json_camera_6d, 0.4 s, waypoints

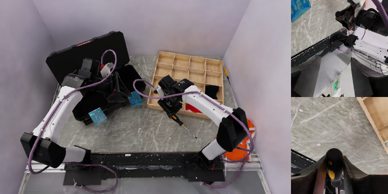R 135 89 922, -14 41 90, 74 -56 37, 27. L -90 -3 791, 78 13 61, 59 -45 -67, 53. Camera 956, 1 -52 -86
{"right": {"position": [0.135, 0.089, 0.922], "rotation": [-0.660, -0.718, 0.222, 0.739, -0.564, 0.369], "gripper": 0.027}, "left": {"position": [-0.090, -0.003, 0.791], "rotation": [-0.187, -0.886, 0.424, 0.592, -0.446, -0.671], "gripper": 0.053}}

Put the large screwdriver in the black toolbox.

{"right": {"position": [0.069, 0.032, 0.900], "rotation": [-0.302, -0.910, 0.285, 0.801, -0.080, 0.594], "gripper": 0.000}, "left": {"position": [-0.068, 0.002, 0.807], "rotation": [-0.186, -0.883, 0.432, 0.590, -0.452, -0.669], "gripper": 0.054}}
